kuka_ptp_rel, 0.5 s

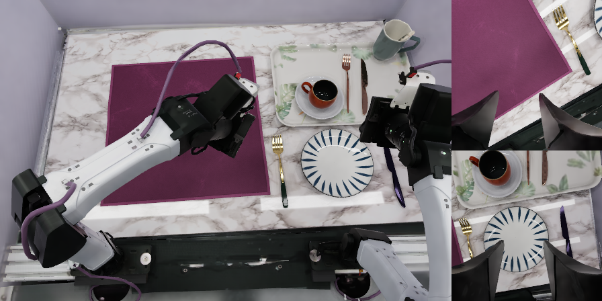R joints -11 57 53 -38 -1 -1, 272 -348 206, 72 -11 -69, -15 -99 0, 58. L joints -51 97 86 -48 -8 -15, 267 5 181, 43 -30 -85, -55 -83 2, 59. Camera -22 3 839, 36 0 -93, -2 -100 -1

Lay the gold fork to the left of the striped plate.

R: GRIP(58.4)
L: PTP_REL {A1 -0.14, A2 -0.15, A3 -0.30, A4 0.32, A5 -0.08, A6 -0.22}
L: GRIP(59.8)
